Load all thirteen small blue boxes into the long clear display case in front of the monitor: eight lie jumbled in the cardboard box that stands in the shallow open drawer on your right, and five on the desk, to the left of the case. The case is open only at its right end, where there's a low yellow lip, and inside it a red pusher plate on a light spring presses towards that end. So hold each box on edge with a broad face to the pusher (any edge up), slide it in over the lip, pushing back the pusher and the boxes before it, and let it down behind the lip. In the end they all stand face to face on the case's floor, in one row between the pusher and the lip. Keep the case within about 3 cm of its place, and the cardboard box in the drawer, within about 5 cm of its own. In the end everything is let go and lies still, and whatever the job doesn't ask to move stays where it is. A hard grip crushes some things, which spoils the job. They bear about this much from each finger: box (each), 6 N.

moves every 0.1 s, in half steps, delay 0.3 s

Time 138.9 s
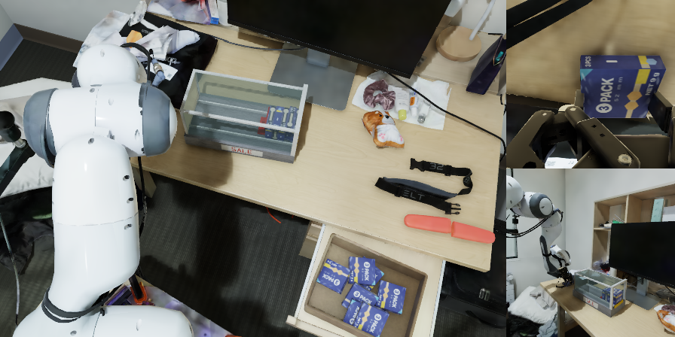C565 R414777436508590542401501516064e443641337

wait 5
R500484500
R500470500
R500450498
R500430496
R503436492
R507450485
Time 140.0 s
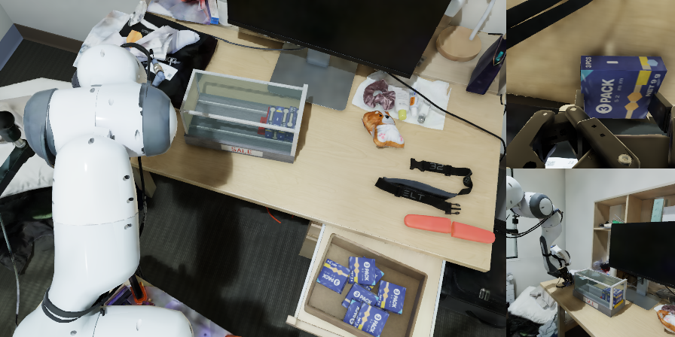C565 R413777437507590543401501516064e443641336

R512470477494500497500
R512482475492500497500
R512486475492498497500
R510486477494498497500
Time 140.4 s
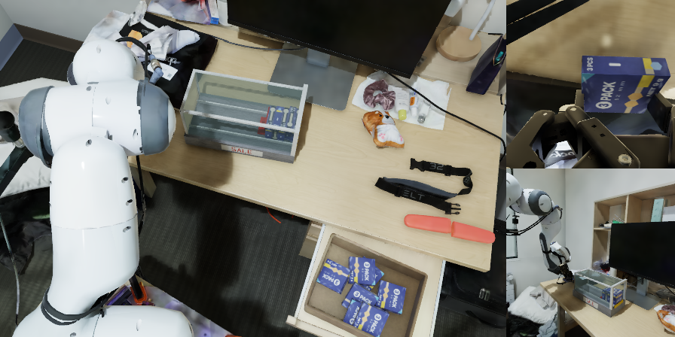C565 R412770439506589545401499516064e444638335

R510486481
R507488485
R503492490
R500496496
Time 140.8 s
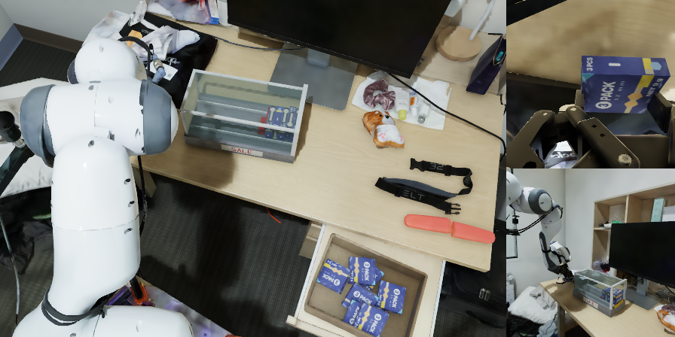C565 R413770437506590543401500516064e445636335

hold
R500502504
R500504504
R499504506
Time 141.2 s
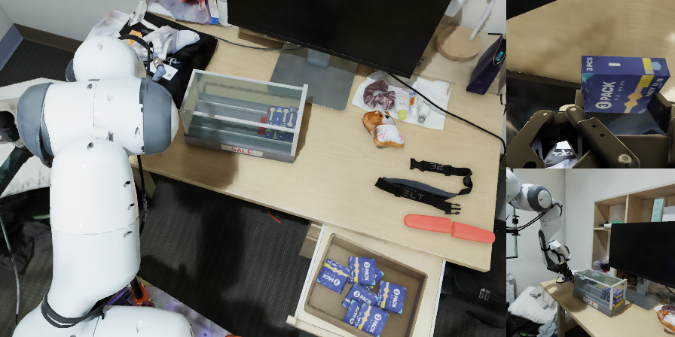C565 R414768435507590542401501515064e445634334

R499504506
R499504506
R499504506
R499504506
R499504506
R507480485500502502500
R513458465
R526424434495510510500
R536394407490518517500
R548374386486526527500
R538398403488518519500
R545398396488518521500
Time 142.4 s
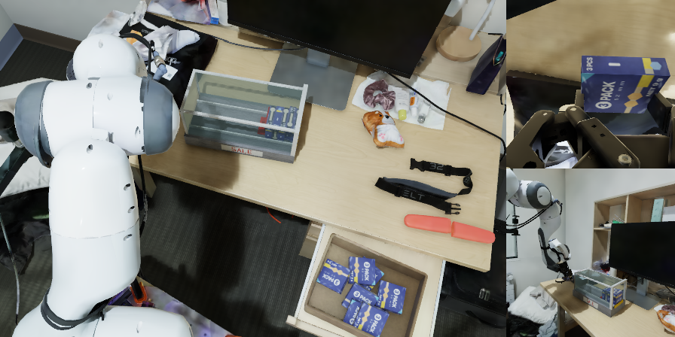C565 R416765433507591541402499519064e447630331

R550402390486522523500
R558394383485526529500
R578388382485530529500
R566418407490520517500
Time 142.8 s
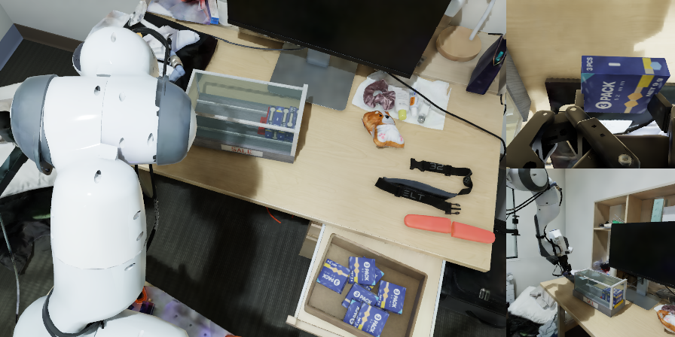C565 R423749420499594533406488533064e457614319

R574422408489520513500
R569436418489520513500
R572436428489520515500
R582440435491520513500
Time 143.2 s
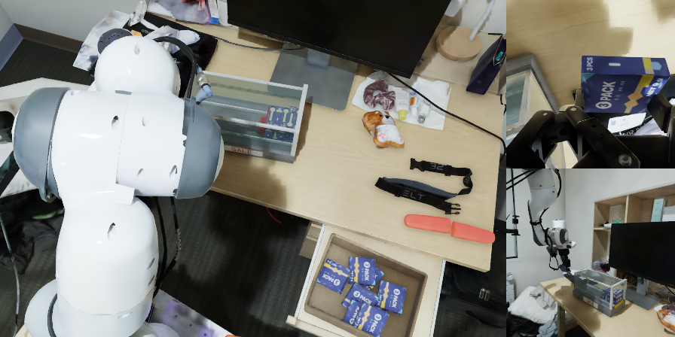C565 R432736408489596527414477546064e466603304

R566454452493516507500
R570462458494516505500
R573464464493518507500e505480442
R585460465491520509500e511482441
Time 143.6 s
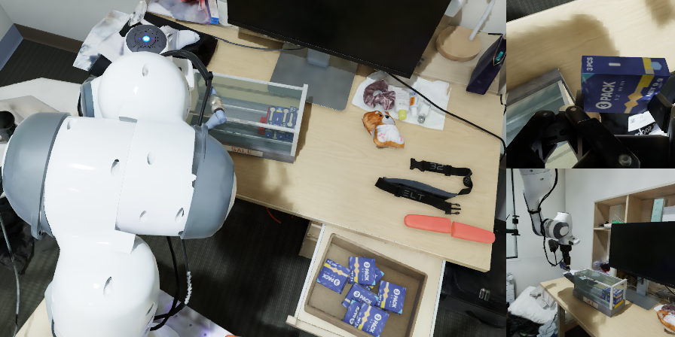C565 R441728400481596523421472555064e469598294

R574468476493516507500
R578470481493516507500
R576472482493518511500
R584468483493520513500
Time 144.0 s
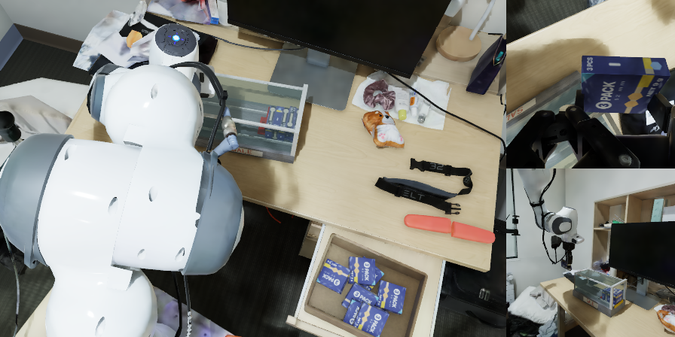C565 R452723393477595519429470563064e472595285

R569470492495516512500
R574468498497518514500
R576466501497518516500
R586464499494520520500
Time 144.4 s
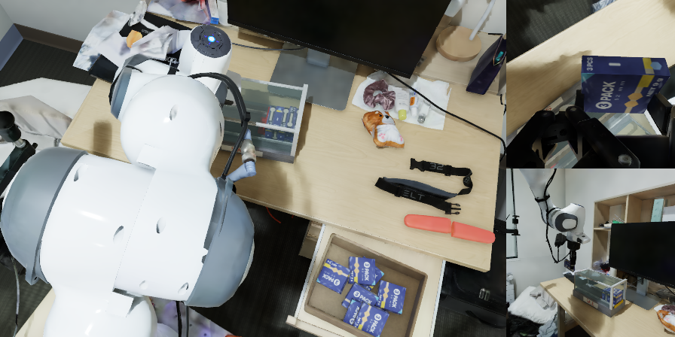C565 R464721388473595516436470571064e474595279

R570468504497516516500
R576470507496518518500
R582474505496520518500e560524481
R594476502494522520500e564530481
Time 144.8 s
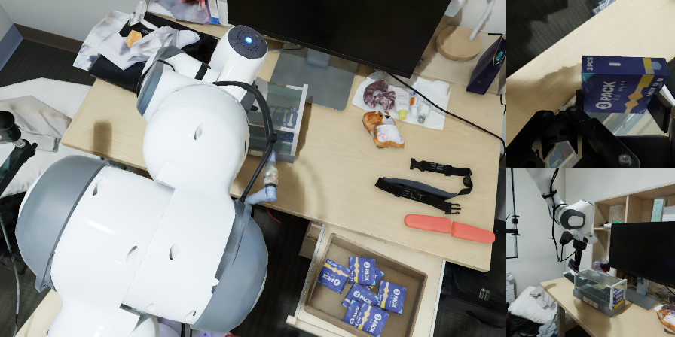C565 R473719385469594514443469577064e478595276

R580478505496518518500
R586482505494520518500
R590484506492520517500
R602486505490522517500
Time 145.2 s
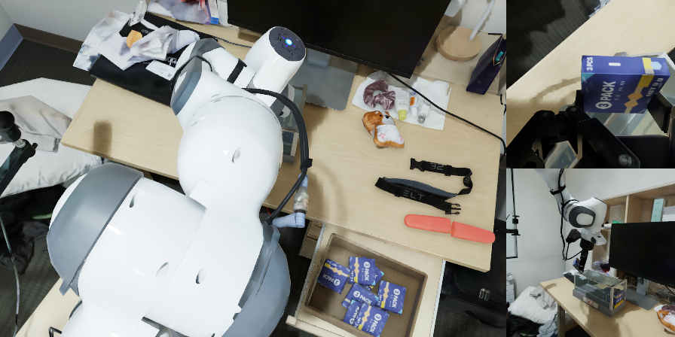C565 R485717383461591514454468583064e484598273

R584488509493520513500
R586492509491520513500
R589496510489522515500
R604500509487524515500
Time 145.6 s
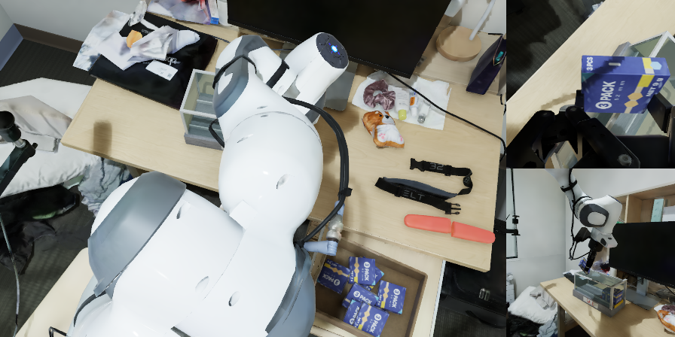C565 R495716381455588514462467586064e490601272

R589500510489520511500
R591506510489520513500
R595510510487522515500
R606512509486524517500
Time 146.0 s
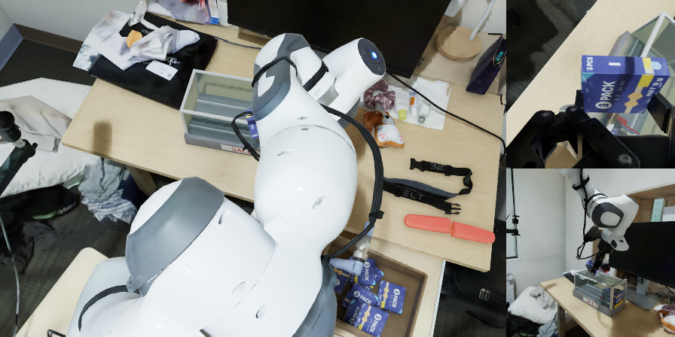C565 R508715380448584515474468591064e498606271

R591512510489520513500
R593520510487520513500
R597526510485522515500
R607530511483524515500
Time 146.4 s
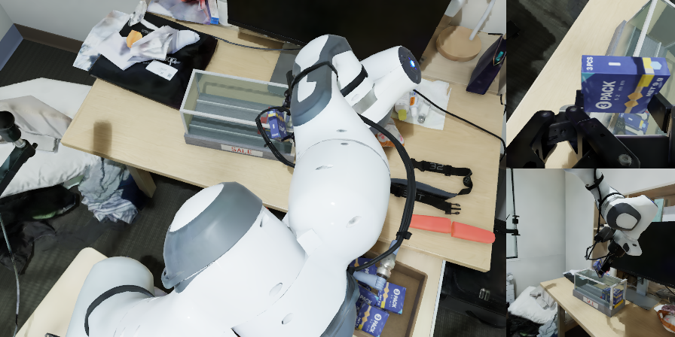C565 R519715380443580517484469594064e504612272

R589528512485520511500
R589542516485520513500
R587554518485522515500
R595564520483524517500
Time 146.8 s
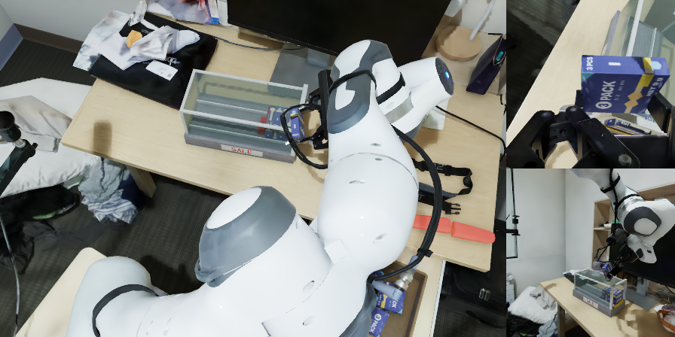C565 R529717380438577518493472596064e510620274

R579556517485520513500
R568570522483520513500
R560580527483520513500
R559592533481522514500
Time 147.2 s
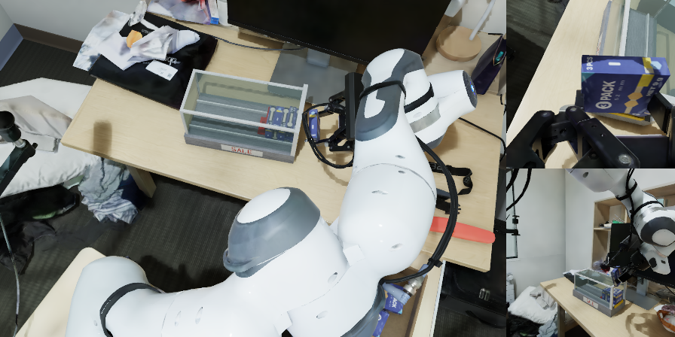C565 R540723382433571521505476597064e517631278

R550580528483520511500
R543584536481520512500
R539586541481522514500
R538590549479524516500
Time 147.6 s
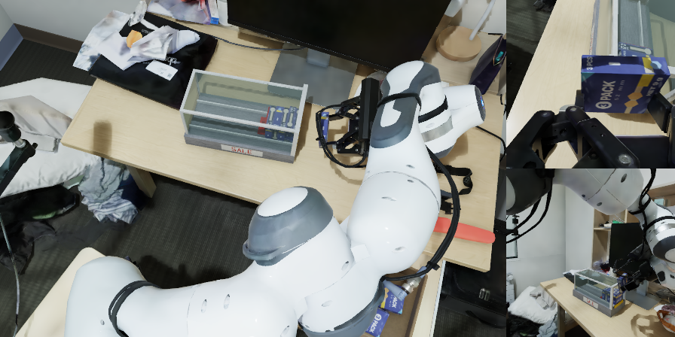C565 R545731385430567523513481597064e520642283

R533576541483520513500
R518576550483524513500
R505572555483528513500
R499568556483530515500
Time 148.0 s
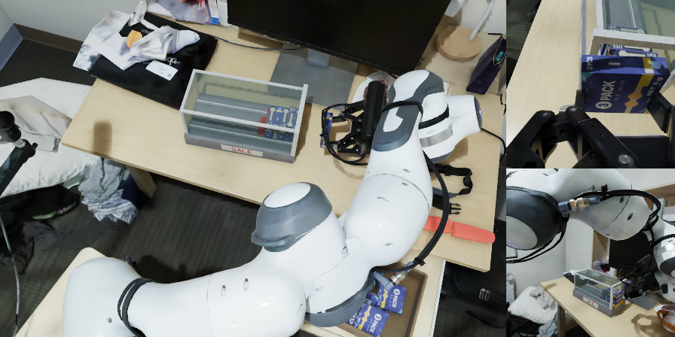C565 R547742391426562525522488597064e521658291

R500562548483528513500
R495552538485520507500
R492544527488514503500
R490534521490510499500
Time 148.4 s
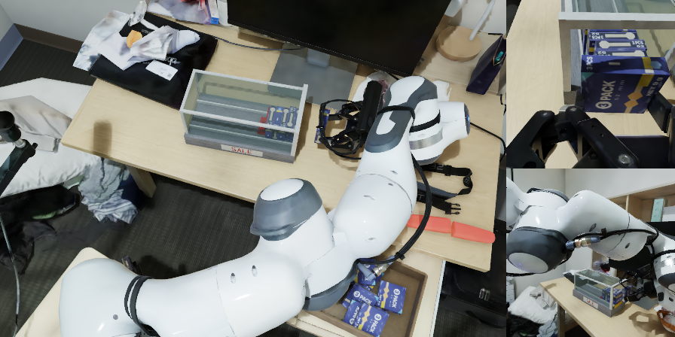C565 R545750399424557529532494595064e519669298

R492530517490508497500
R495528514490508497500
R495528512490508497500
R495530510490508499500
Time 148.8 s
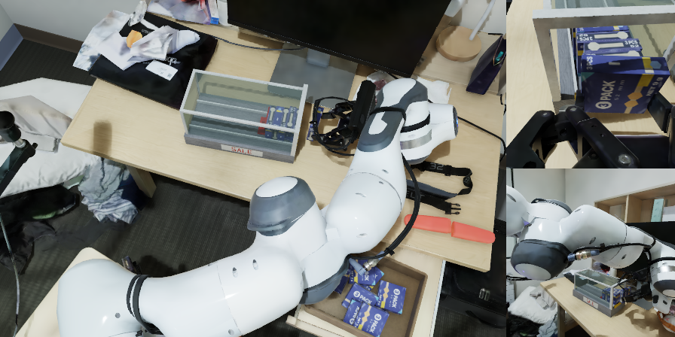C565 R542753403423556530534496594064e517673300

R493530509490506499500
R493530509490506499500
R497528508490508497500
R504524504490508497500
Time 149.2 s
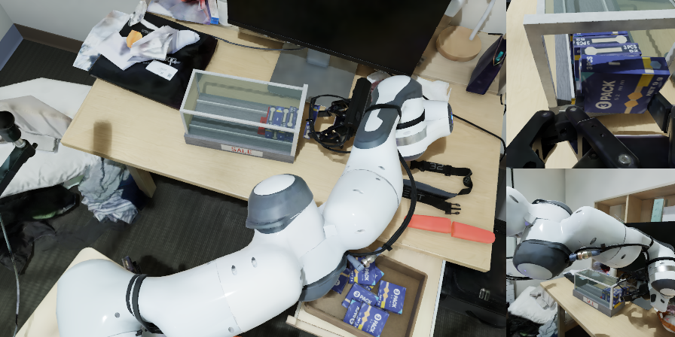C565 R540754404422556529533497594064e517673301

R510522503490508497500
R510522501490508497500
R512522501490508497500
R512522501490508497500
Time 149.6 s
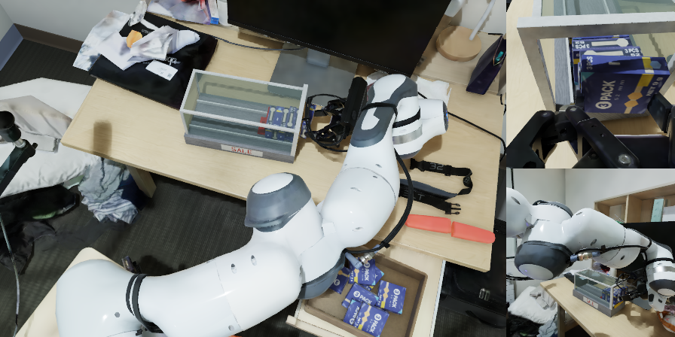C565 R538754405422556528532497595064e516674302

R512522501492508495500
R510518501494506495500
R504512500
R500504498
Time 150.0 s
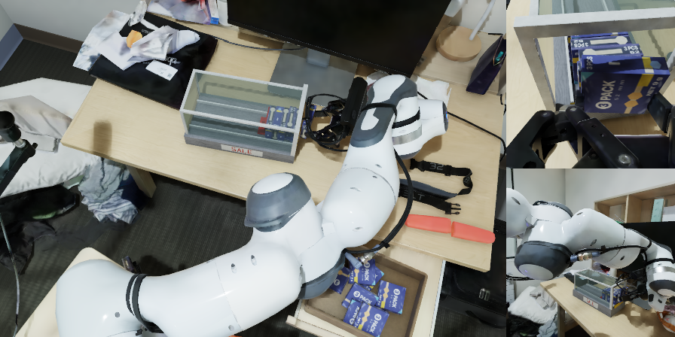C565 R538756405423557529535499594064e516674302

hold
hold
R498500496
R498498496
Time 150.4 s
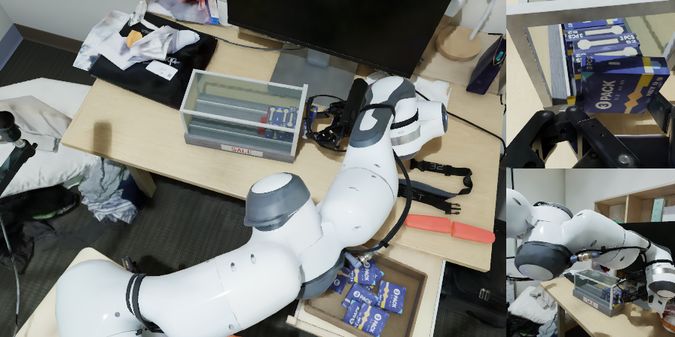C565 R539757406424558530536500593064e516674302

R498498496
R500498496
R501498494
R501496494
R500496496
R500496496
R500496496
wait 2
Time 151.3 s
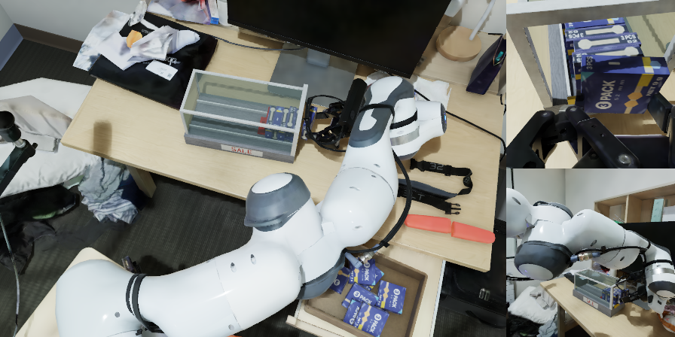C565 R539758405424558529536500593064e516674302

hold
R479504506502494504500
R461508511503490506500
R447508513503484506500
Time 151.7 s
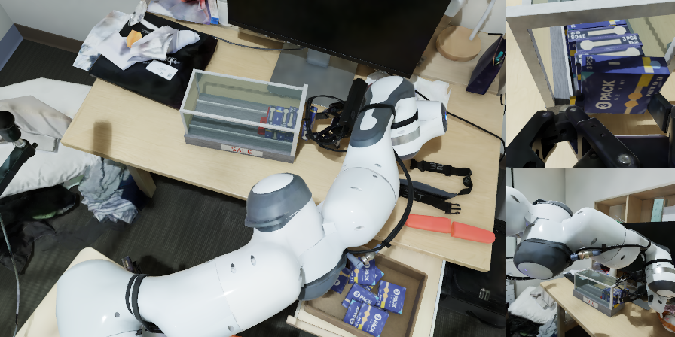C565 R539757405424558529536501593064e517673302

R439508513503480506500
R439506511504478504500
R447504509504480504500
R459504507504484504500
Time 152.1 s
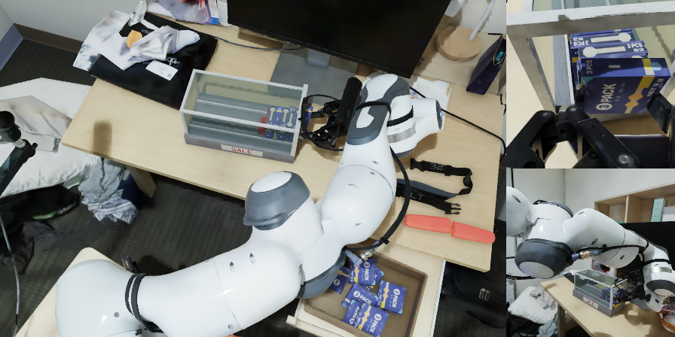C565 R535758406423558526532501595064e516673303

R476508504501490506500
R488514501503496506500
R498518500503500506500e487528515
R500524500503502506500
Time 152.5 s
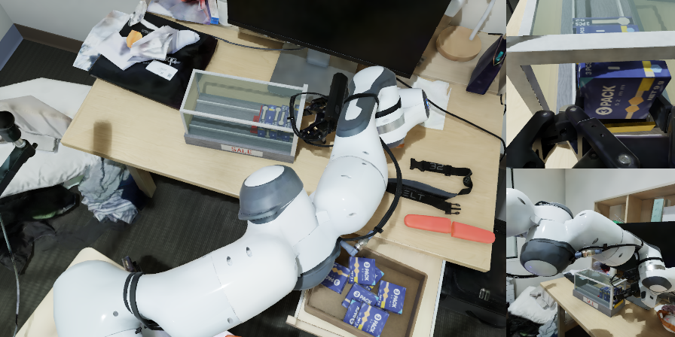C565 R527758407421558519524501597064e514673305

R500524504503502506500
R499520510504502504500
R499518516506504505500
R497516516506502505500
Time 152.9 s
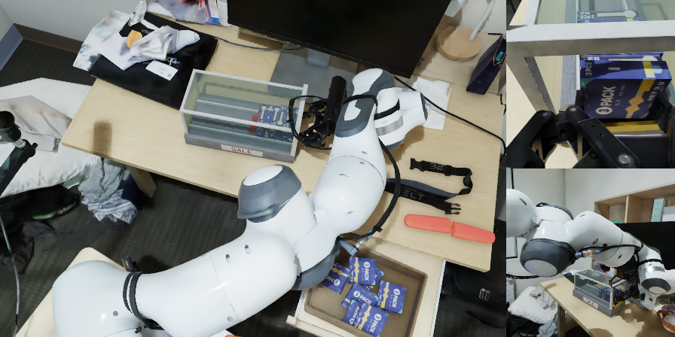C565 R528761405420557519525502597064e514674306

R496514518506502505500
R496512518506502505500
R496512518506502505500
R496510518506502505500
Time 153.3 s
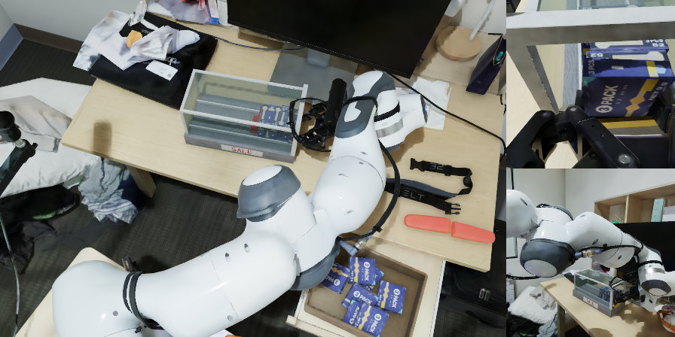C565 R528762405420558519525503597064e514674306

R496510518506502505500
R499508516506502503500
R505504510
R511498507
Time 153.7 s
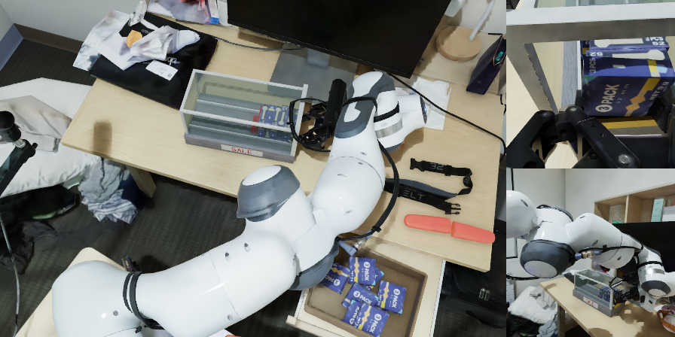C565 R527763406420557520525502597064e513676306

R516490503
R516488501
R510488499
R504490498
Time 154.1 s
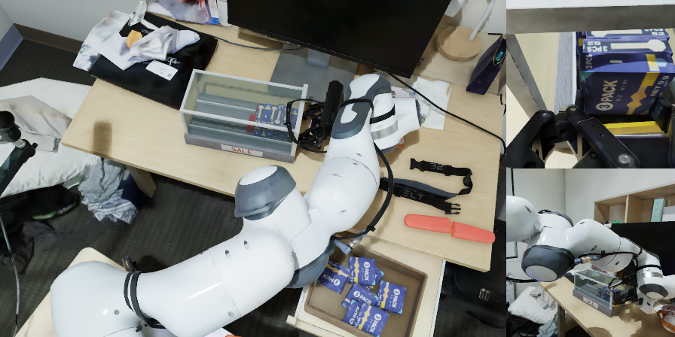C565 R526765407420556521526501597064e512678308

R500492496
R496494496
R496494496
R498494496
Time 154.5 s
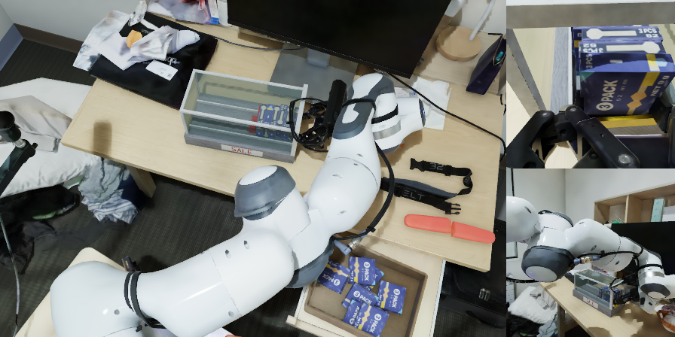C565 R528764408420556522526500596064e512678308

R498494496
R498494498
R498494498
R498496498
R498496498
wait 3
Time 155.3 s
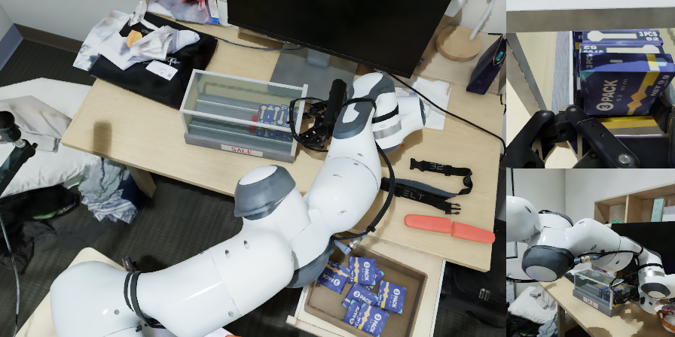C565 R528763408420556522526500597064e512678308

hold
hold
hold
hold
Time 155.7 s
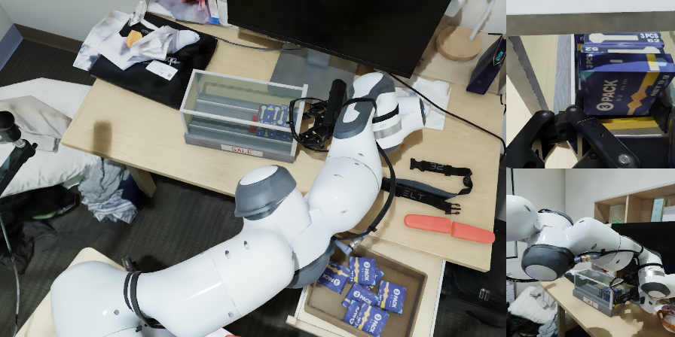C565 R527763407420556521526500597064e513677307

hold
R504504502
R508506503
R508506503
R508506503
R508506503
R508506503
R506506503
R504508504
R499510506
R499508506
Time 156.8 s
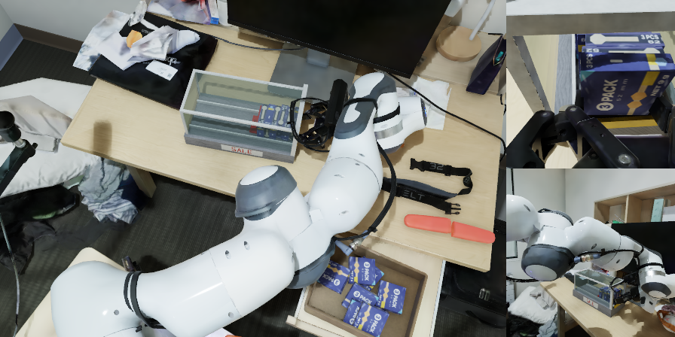C565 R528763407420556521526500597064e512678307

R500506504
hold
hold
hold
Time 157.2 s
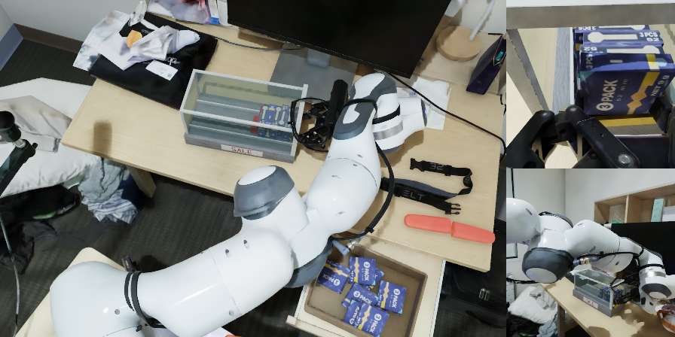C565 R528764407420556522526500597064e512679308

hold
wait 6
R502500496500500500524
R502502496500500500524
R513500493500504500521
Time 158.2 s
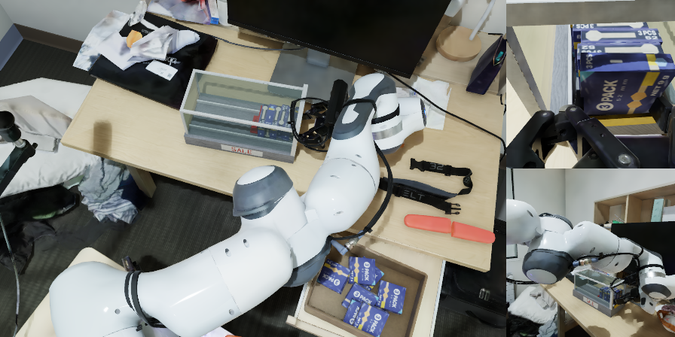C565 R528764408420556522526500596064e511680308

R525496490500508500511
R548488480500514500500
R565478471500516500500
R574466458498514498500
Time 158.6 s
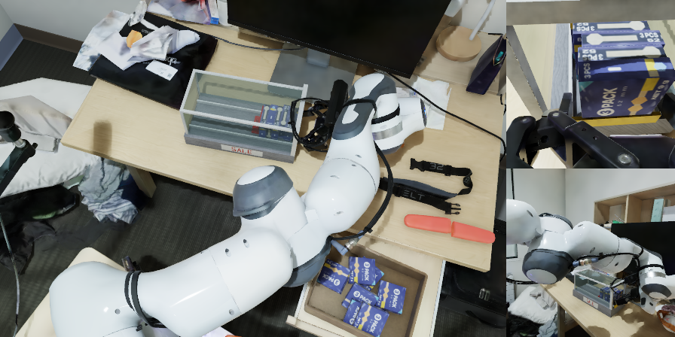C565 R529764407420556522527501596088e512680308

R572454452494512495500
R563448447490508495500
R546450436485514493500
R525464446487510493500
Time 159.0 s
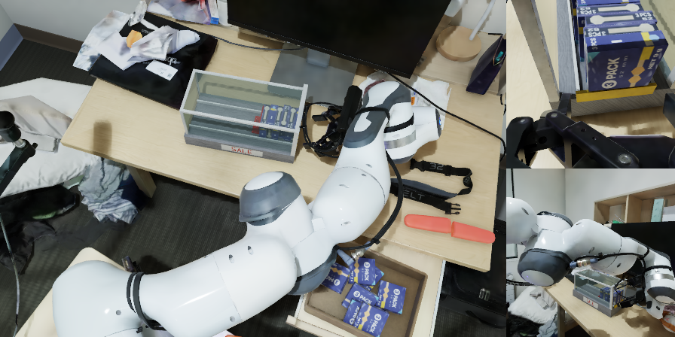C565 R540762402422557527534501594088e515678304

R520470433483518490500
R511478437483520490500
R511484419481528490500
R510484405479532488500
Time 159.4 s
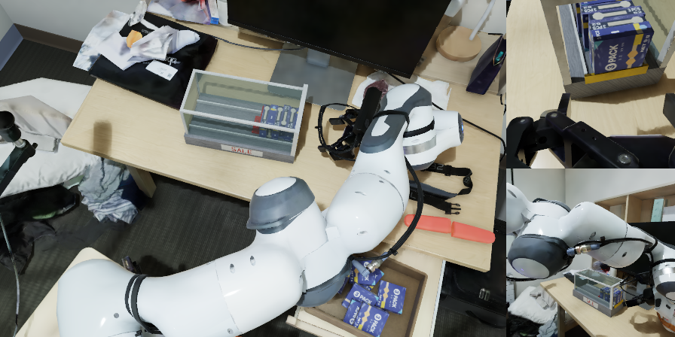C565 R547755396426560529540505592088e519669297

R506486408481530490500
R505488400481532488500
R505490398479536488500
R502492410481534488500
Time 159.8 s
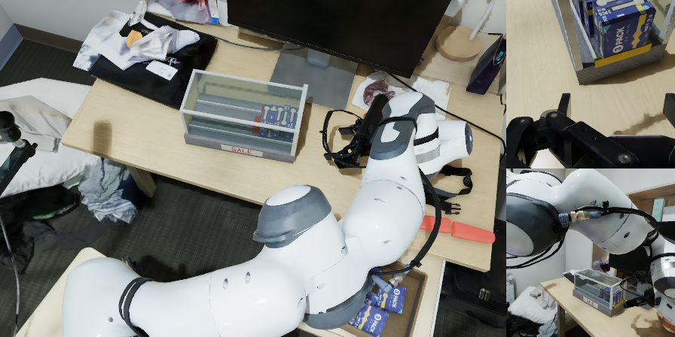C565 R551754388432565533550510586088e522657289

R502492406479534486500
R504492402479536486500
R503490414481534486500
R506490408481536486500
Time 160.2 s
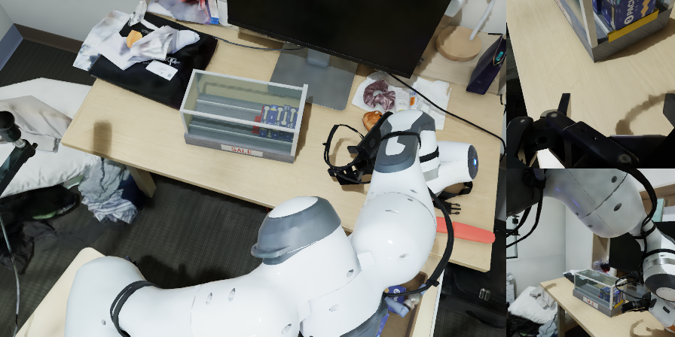C565 R555754374441572537565516575088e521642278

R508490404479538484500
R507490414483534486500
R508490410481534484500
R510492409481536484500
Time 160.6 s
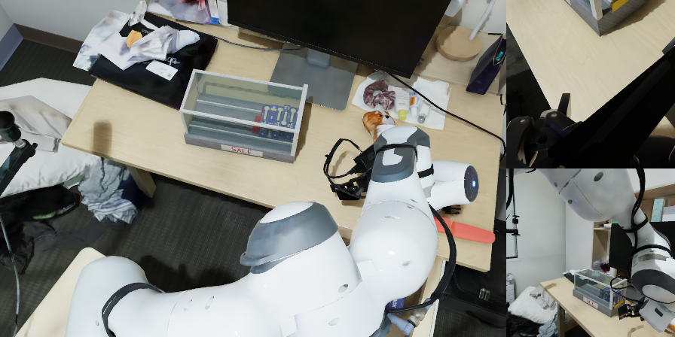C565 R557754363449577538575518563088e519632273

R509492418483532486500
R509492414481534484500
R512492411481536484500
R509490420483534485500
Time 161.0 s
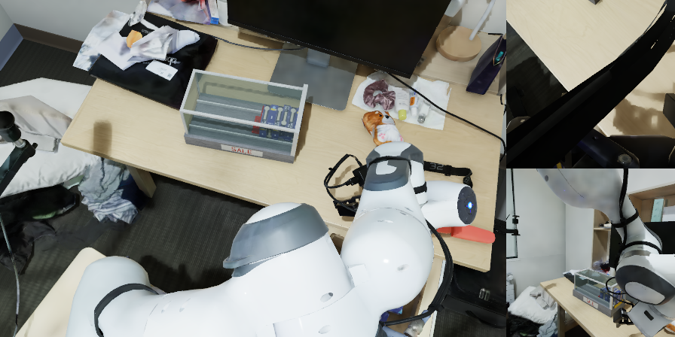C565 R560755349461584538586519547088e514623269

R509490414483534485500
R512492411481536484500
R511492419483532486500
R511492417483534485500
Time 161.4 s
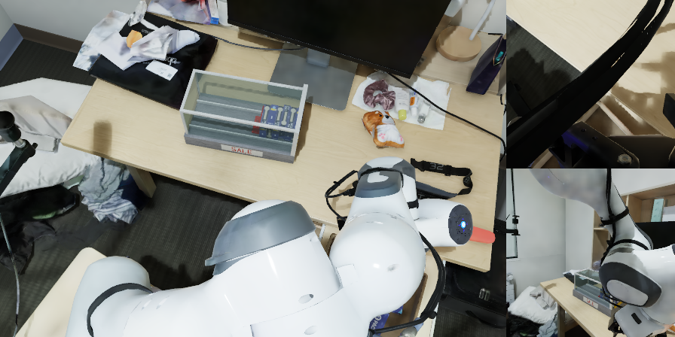C565 R562756339470589536593518533088e510617267

R514494413481536484500
R511494425483532485500
R511496421481534484500
R511498419481536484500
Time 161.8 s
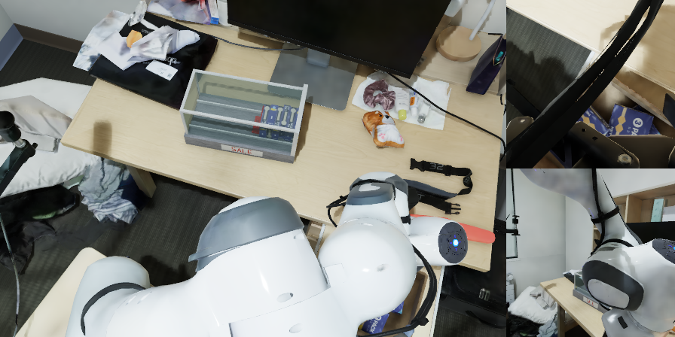C565 R565758325481593531598515513088e505612267

R510498427483532485500
R511502423481532484500
R513504419479532484500
R510504429481528484500
